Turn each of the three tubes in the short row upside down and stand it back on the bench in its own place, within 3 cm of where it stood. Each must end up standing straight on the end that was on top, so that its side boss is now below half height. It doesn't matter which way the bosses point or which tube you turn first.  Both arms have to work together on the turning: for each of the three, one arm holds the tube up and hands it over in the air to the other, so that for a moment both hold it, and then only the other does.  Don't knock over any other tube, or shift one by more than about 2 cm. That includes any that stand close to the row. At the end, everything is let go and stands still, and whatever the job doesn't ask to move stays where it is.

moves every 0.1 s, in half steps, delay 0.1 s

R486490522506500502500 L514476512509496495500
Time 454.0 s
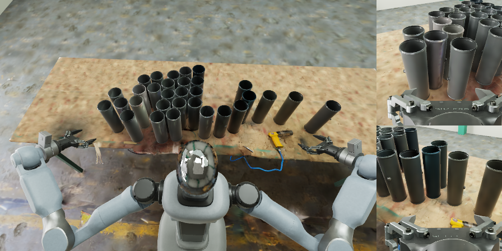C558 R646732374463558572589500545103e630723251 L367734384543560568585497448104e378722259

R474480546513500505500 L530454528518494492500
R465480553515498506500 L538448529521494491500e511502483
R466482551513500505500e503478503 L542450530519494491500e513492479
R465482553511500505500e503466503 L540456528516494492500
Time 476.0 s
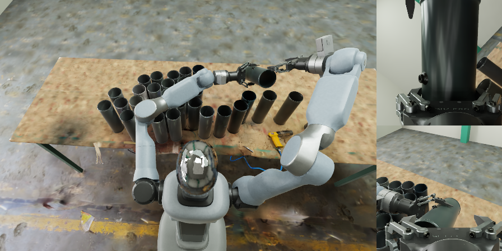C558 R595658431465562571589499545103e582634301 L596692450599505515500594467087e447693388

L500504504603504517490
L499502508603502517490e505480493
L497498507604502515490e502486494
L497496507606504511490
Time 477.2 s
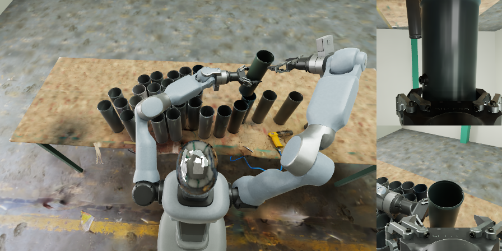C558 R595658431465561571589499545103e582634301 L596692450599505515485488598087e452679382

L498494504e496508505
L498496504e496510505
L498494506
L498496506
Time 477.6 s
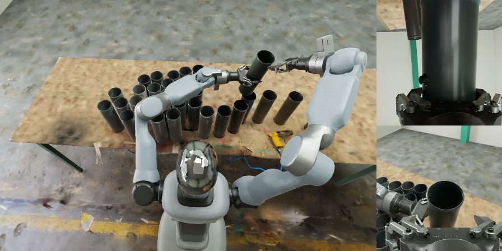C558 R595658431465561571589499545103e582634301 L596692450599504515485488598087e451679382

L498498506
L498498504
hold
hold
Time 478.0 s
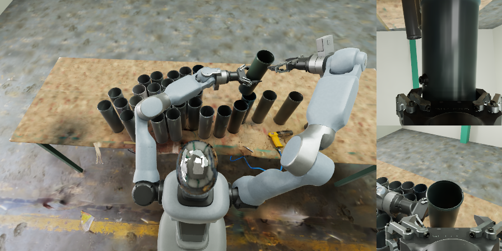C558 R595658431465561571589499545103e582634303 L596691451599504516485487598087e451679382

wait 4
R489506526499500502500
R478512554
R474520563498500504500
R474526558 Le492516508
R474536556 Le492520510
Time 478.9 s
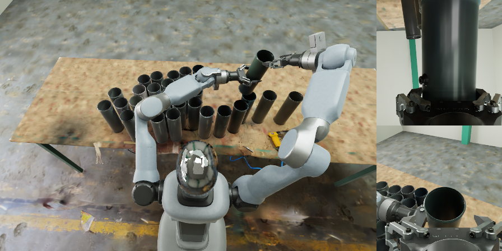C558 R590661443463560571589502545103e581635310 L596691451599503516485487598087e451680382

R472540551
R473540545
R476538542
R486526524497498501460
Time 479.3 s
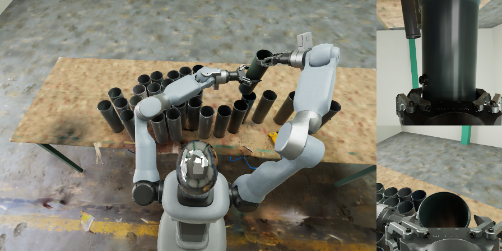C558 R585668452464560571589501545103e581635315 L596691451599503516485487598087e450681383

R494512508497498501460 Le495514507
R501500503500500500460 Le495514507
R499500502500500500460
R499500502500500500460
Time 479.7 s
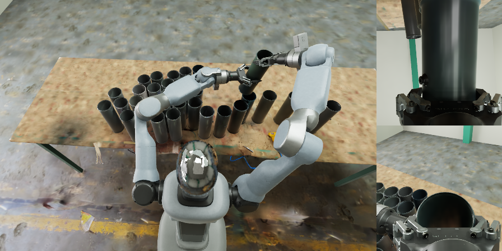C558 R585669452462561570589503546088e581636317 L596691451599503516485487598087e450682384

R499500502501500498460
L500500500500500500517
L500502500500500500517
L500502500500500500515
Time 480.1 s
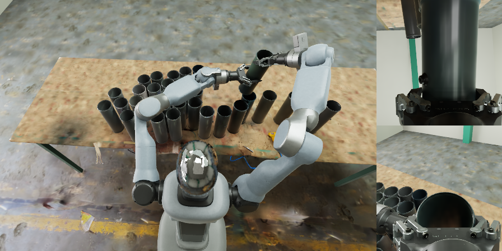C558 R585670453463561570589502545088e581636317 L596689451599502516485487598098e450683384

R497492501 L501514498499500502506
R497490501 L503512499
R498492499 L501510498
R498494499 L501508498
